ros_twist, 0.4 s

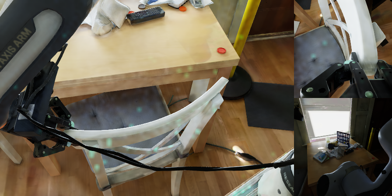R 355 363 133, -18 -54 -82, -80 56 -20, 22. Camera 8 388 651, 53 -34 -77, -54 -84 0

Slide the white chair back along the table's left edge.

twist: {linear: {x: 0.040, y: 0.033, z: 0.008}, angular: {x: 0.00, y: 0.00, z: -0.10}}
gripper: {position: 0.000}
